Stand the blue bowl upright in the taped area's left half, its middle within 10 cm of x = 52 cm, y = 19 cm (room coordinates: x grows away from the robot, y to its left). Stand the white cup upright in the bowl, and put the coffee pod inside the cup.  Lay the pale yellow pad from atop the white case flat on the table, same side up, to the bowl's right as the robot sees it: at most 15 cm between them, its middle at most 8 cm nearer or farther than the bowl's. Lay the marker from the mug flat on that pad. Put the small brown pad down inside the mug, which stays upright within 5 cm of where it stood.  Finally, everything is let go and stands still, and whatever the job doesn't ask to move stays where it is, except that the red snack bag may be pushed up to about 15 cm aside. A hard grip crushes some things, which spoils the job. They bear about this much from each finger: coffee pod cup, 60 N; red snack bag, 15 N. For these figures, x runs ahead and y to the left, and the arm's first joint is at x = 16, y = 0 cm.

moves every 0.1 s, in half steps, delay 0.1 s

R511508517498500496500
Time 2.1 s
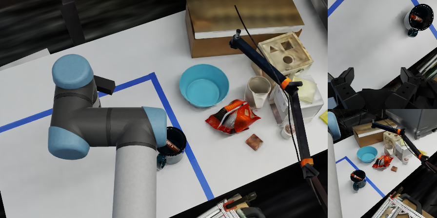C562 R454733356498600501595502469085

R521518534499500494500
R541536567497500488500
R554546587496500487500
R569560609493500481488
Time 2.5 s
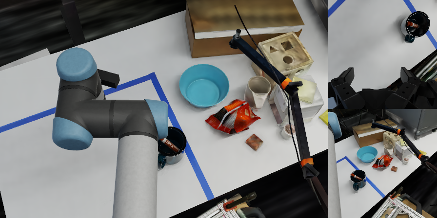C562 R460738367504600500595496469085

R573562618493498481488
R578566622492498479481
R578564622492498479492
R579566622494500478485
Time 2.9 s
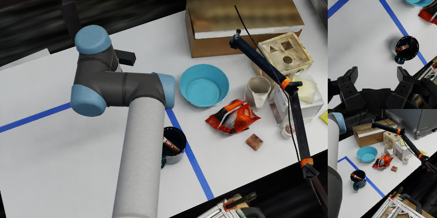C562 R472748386515599496594485470068

R579564622495500480492
R578566620493500481484
R577566621493500481491
R578568620492500479488
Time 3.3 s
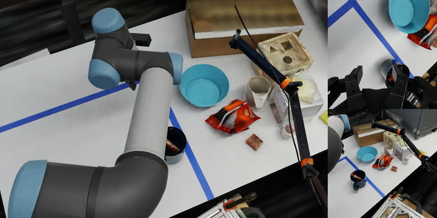C562 R486759409528596493591472471052

R580568619492498479500
R576568610491498482500
R571566601492500484500
R561562575494500487500
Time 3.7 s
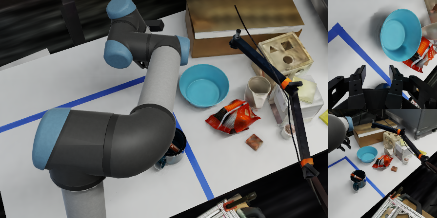C562 R502772432540591488587458474044

R554560556496500491500
R537550526
R526540512
R513522498
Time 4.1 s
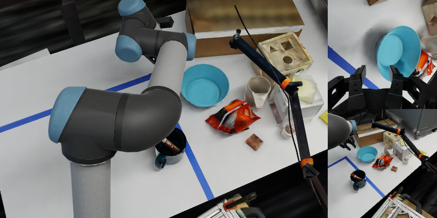C562 R509780440544589487585454474044

R505514497
R503508496
R502508495
R500506496
R500506496
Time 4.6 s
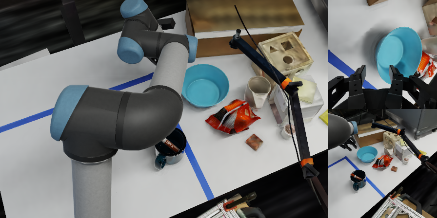C562 R510782440544589487585454474044

R501504497
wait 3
R508518498
R516534497
R524552495
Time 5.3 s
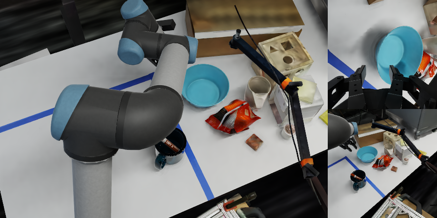C562 R511785439544589487585454474044

R528556493
R525552492
R523544493
R517534494
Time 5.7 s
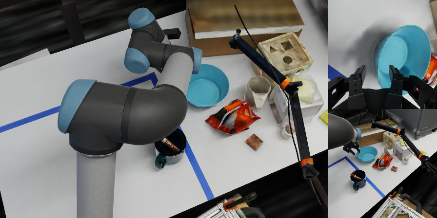C562 R516794438544589487585454474044

R515528495
R507514496
R504506498
R500500500499500498460
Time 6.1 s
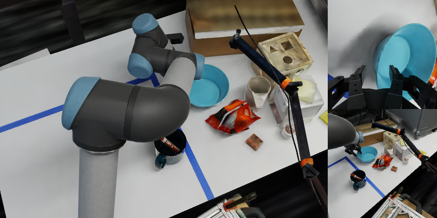C562 R517798438544589487585454474044

R500500500499500498460
R500498500500500500460
R499498503500500500474
R499496503500500500490
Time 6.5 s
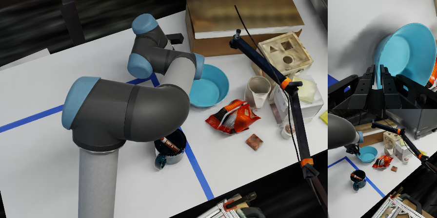C562 R517798437544589486585454475004

R499496503
hold
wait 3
R500476500
R497456499
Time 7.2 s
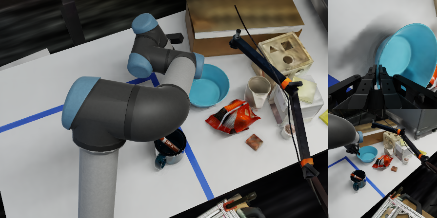C562 R517797438544589486585454475004

R482438491
R465436484502498499496
R429442464502494499496
R401452448500490500496
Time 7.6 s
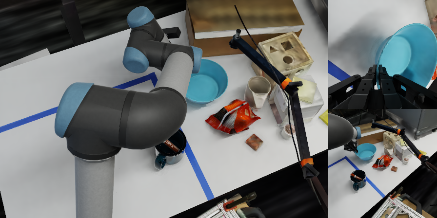C562 R513787436545589487585454475004

R375466432500490500496
R367472427500490500496
R361480421500490500496
R361484421500488500496
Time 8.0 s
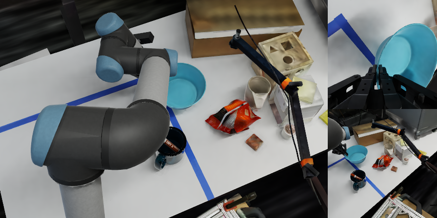C562 R491781424545589490586454480004

R364490417500488500496
R364492417500488500496
R365494415498490501496
R367496414498490501496
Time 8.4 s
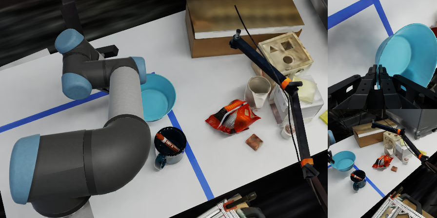C562 R463778408546589494588454488004

R369498410500490500496
R369498410500490500496
R369498408500490500496
R370500408498490501496
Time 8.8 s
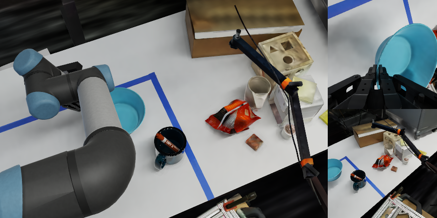C562 R441777394546589497588454493004

R371500409500490500496
R372502411500490500496
R369504410500490500496
R369508410500490500496
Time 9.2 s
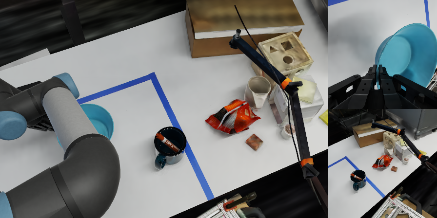C562 R418777377546589499589454498004

R381514416500492500496
R391520422499492498496
R415532439499494498496
R432542453500494500496
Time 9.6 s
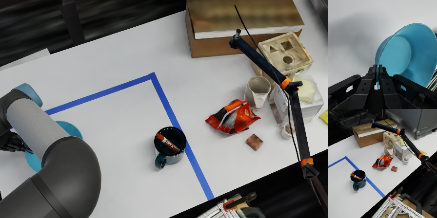C562 R394780361546589502588453504004

R465558475
R483566488
R498566496
R501558497
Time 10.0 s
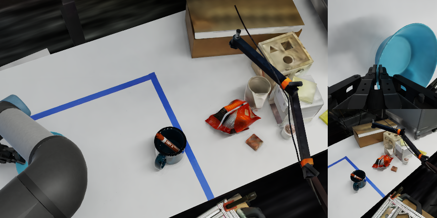C562 R389790358546589503589454505004

R503544496
R503534496
R503520496
R503512496
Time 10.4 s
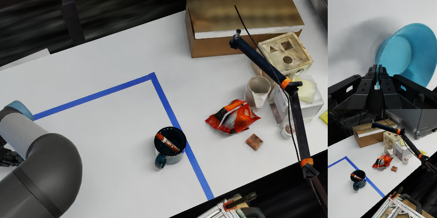C562 R389796358546589504589454505004

R503508496499500498530
R503506496499500498530
R501504497499500498530
R500502500499500498517
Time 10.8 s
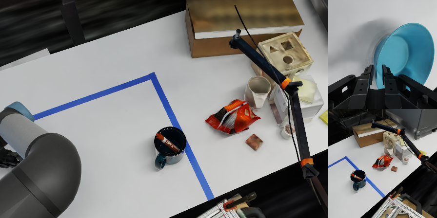C562 R390797357546589503589454505023

hold
hold
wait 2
R491476500
R484456499
